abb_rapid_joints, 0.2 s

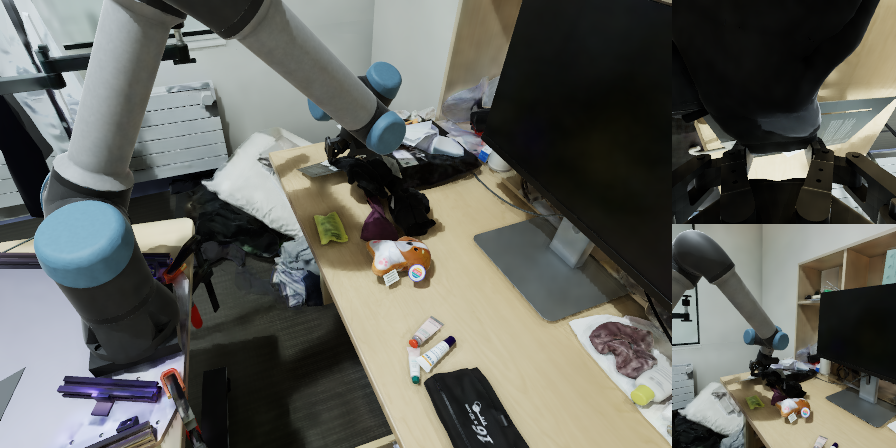R joints -169 -58 104 -131 -64 97, 522 345 54, -16 42 -89, -99 -7 15, 45. Camera 188 -497 648, 26 69 -68, 94 -35 0
MoveAbsJ [-169.4,-57.6,104.0,-130.8,-63.6,97.0], vmax, fine, tool0;
g_MoveTo 44.8;

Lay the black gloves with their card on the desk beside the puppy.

MoveAbsJ [-169.4,-57.8,104.2,-130.7,-63.6,97.0], vmax, fine, tool0;
g_MoveTo 79.9;
